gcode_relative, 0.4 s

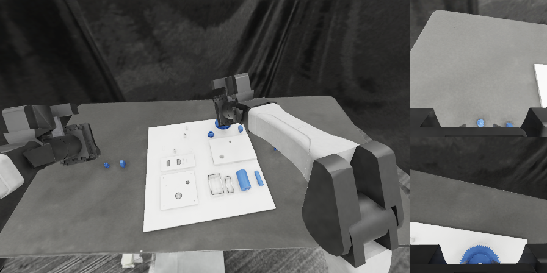R 596 -98 64, 74 19 -64, 25 -97 0, 30. L 459 328 94, 70 11 -70, 17 -99 0, 38. Camera 157 -11 544, 61 -2 -79, -6 -100 -2

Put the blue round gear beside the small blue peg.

T1 G91 G1 X-37.1 Y-35.4 Z17.4 A0.0 B-0.6 C-3.6 S0.0
T2 G91 G1 X0.0 Y0.0 Z0.0 A0.0 B0.0 C0.0 S37.9
